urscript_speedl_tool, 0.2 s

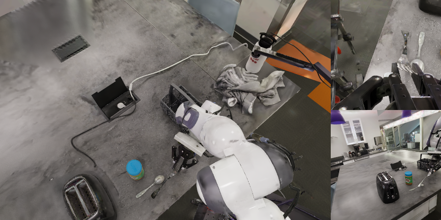R 41 1085 267, -46 60 -66, -80 4 59, 26. Camera 1219, -1 89 46, 100 1 0

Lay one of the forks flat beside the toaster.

speedl(in_tool([0.004, -0.021, 0.091, -0.06, 0.22, -0.07]), a=5)
rq_move(254)
